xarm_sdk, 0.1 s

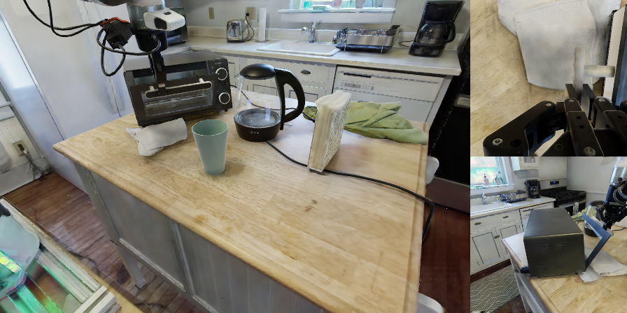R 498 10 173, 9 12 -99, 57 81 14, 12. Camera 18 -556 391, 70 46 -55, 53 -85 -4
arm.set_servo_cartesian([497.8, 10.1, 172.6, 171.7, 0.2, 144.8])
arm.set_gripper_position(116)

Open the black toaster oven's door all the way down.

arm.set_servo_cartesian([480.0, -17.2, 138.5, 165.3, -0.4, 145.3])
arm.set_gripper_position(5)
